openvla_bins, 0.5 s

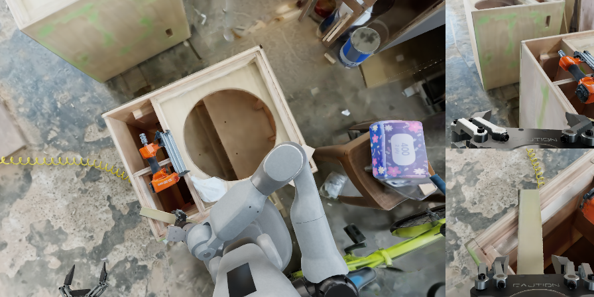R -212 289 1005, -52 1 86, 26 -95 16, 60. L -447 386 835, -7 -78 62, 100 -8 1, 101. Camera 1807, 0 -5 -100

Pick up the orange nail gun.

111 63 103 121 134 182 152 128 128 128 128 128 128 255
